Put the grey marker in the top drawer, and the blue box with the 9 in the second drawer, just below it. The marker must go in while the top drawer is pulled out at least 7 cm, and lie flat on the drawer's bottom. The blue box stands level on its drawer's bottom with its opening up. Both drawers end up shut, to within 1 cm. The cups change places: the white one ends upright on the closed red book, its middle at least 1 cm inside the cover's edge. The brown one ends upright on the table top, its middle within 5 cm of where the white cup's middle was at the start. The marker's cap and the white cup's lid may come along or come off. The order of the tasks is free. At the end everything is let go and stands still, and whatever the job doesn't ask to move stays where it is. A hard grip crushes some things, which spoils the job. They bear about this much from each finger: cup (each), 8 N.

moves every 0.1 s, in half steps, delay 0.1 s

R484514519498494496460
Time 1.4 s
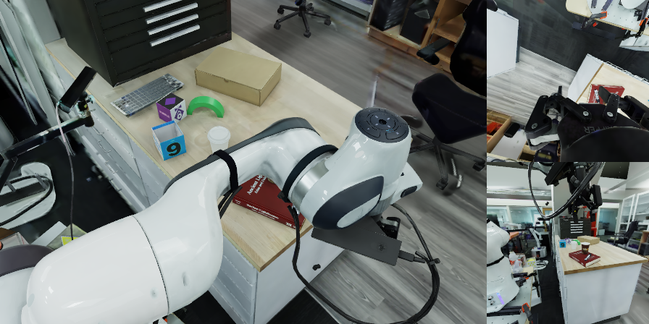C549 R557670346513599508410509542088e446607278

R471528536494490490460
R457540556491484483460
R446548563491482480465
R439548564492482479481
R450532540494488483488
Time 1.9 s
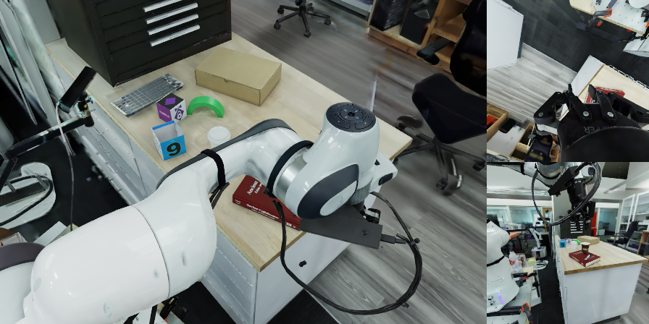C549 R552677356519598504407517532033e445607279

R451528536497488482500
R448526537495486481500
R443532545494484478500
R448526537497488482500
R446530540497488482500
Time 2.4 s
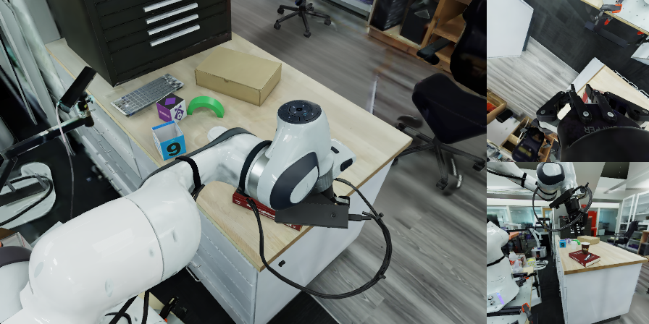C549 R544685366528596501406527521033e443607279

R446530540497486482500
R443534545496484479500
R451526536499488483500
R448528537499488483500
R449530539497486482500
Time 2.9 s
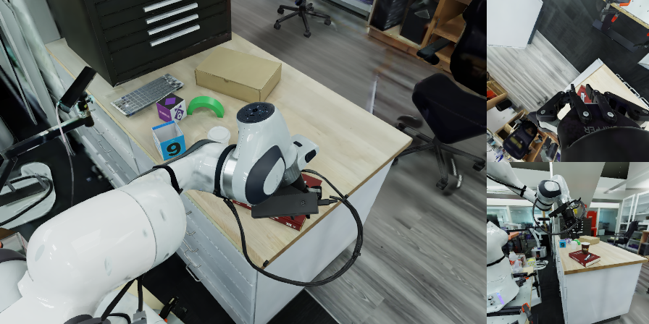C549 R535692375536593500407535510033e442607280

R445536546498484480500
R452530537498486485500
R453534540498486485500
R454536542498486485500
R448542553498484485500
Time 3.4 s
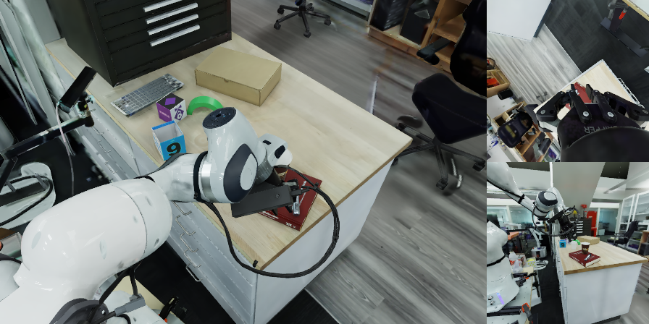C549 R525699383544590502410544499033e440607282

R456538543498488487500
R454542547499486490500
R453544549499484490500
R445548553498482487500
R454540542499486490500
